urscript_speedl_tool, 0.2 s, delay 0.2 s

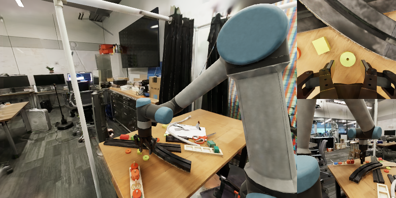R -29 456 588, 1 100 0, 93 -1 -38, 48. Camera 512, -1 25 97, 100 3 0

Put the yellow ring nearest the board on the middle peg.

speedl(in_tool([0.001, 0.001, 0.073, 0.00, 0.00, 0.00]), a=5)
rq_move(112)
